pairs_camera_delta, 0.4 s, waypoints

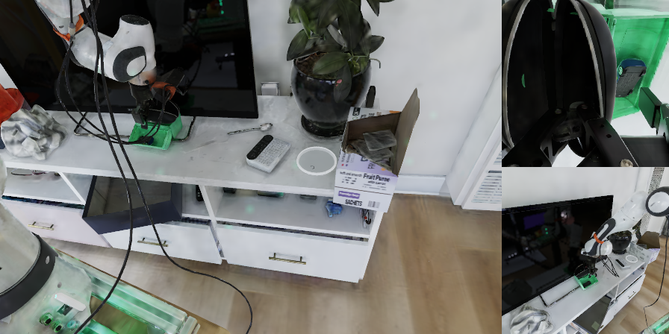R -348 -154 1067, -14 65 75, -21 72 -67, 49. Camera 701, -11 -69 -71

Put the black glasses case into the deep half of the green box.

position x=-3 y=-35 z=-39 rotation rx=+0.1 ry=+0.0 rz=+0.0 grip=+11
